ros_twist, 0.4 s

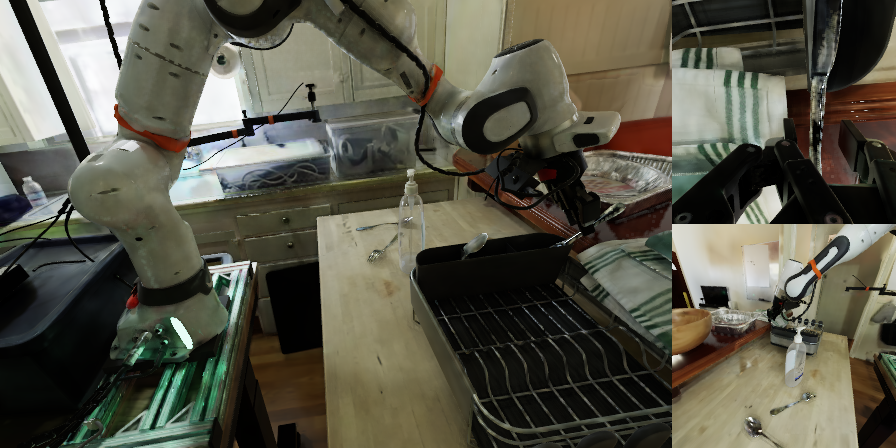R 773 -61 195, 43 -9 -90, 18 98 -1, 35. Camera 288 -562 514, 5 90 -44, 99 -11 -10

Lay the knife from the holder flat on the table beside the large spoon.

twist: {linear: {x: 0.004, y: 0.000, z: -0.008}, angular: {x: 0.00, y: 0.00, z: 0.00}}
gripper: {position: 0.035}
